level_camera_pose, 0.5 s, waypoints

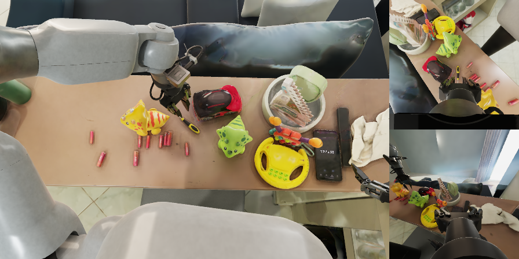R 448 710 122, -21 58 79, 97 1 26, 89. L -33 803 287, 21 96 -18, -65 0 -76, 29. Camera 892, 0 96 28, 100 0 0
R612678280479558579597501526089 L492701322521596482435500424029

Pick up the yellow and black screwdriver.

L493721320521596482434500425029
